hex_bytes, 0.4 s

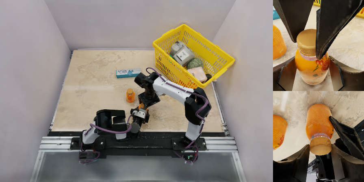R 45 859 372, 0 100 -3, 50 -2 -87, 42. L 43 908 366, 33 4 94, 94 -1 -33, 62. Camera 972, 0 88 48, 100 0 0

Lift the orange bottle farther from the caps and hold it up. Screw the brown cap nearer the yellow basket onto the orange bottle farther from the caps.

8487E78017FE82982E54D7BD7E67F48017E284800A
